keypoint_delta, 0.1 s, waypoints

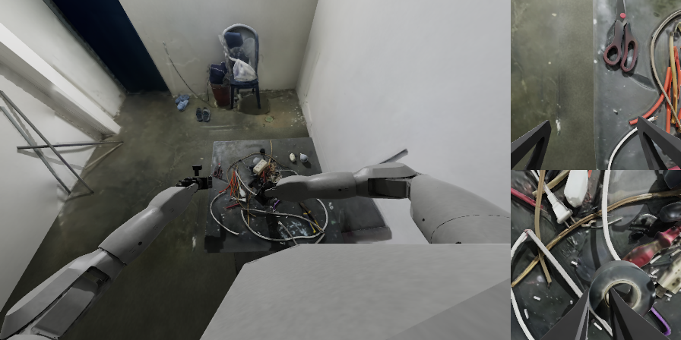R 33 820 242, -16 98 12, 65 1 76, 20. L -318 798 332, -4 88 47, 100 2 6, 89. Base. Head -17 63. Camera 923, 0 89 46, 100 0 0

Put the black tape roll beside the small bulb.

R539490528514501519490499489 L499500500506499499497501500 B500500500 E500496
